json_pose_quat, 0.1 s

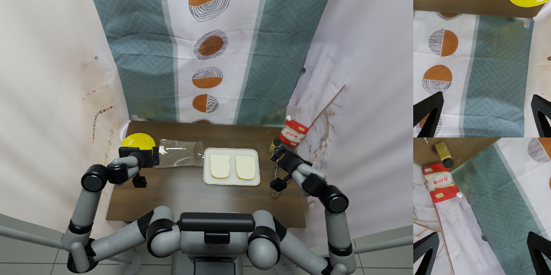R 278 -272 429, 77 0 -64, 34 84 42, 89. L 298 257 421, 77 -2 -64, 0 100 -3, 89. Camera -120 32 1186, 53 -1 -85, 0 -100 1
{"right": {"position": [0.278, -0.272, 0.429], "rotation": [0.409, 0.255, 0.868, 0.121], "gripper": 0.089}, "left": {"position": [0.298, 0.257, 0.421], "rotation": [0.423, -0.007, 0.906, -0.014], "gripper": 0.089}}

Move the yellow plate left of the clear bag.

{"left": {"position": [0.314, 0.271, 0.421], "rotation": [0.422, -0.028, 0.906, -0.029]}}
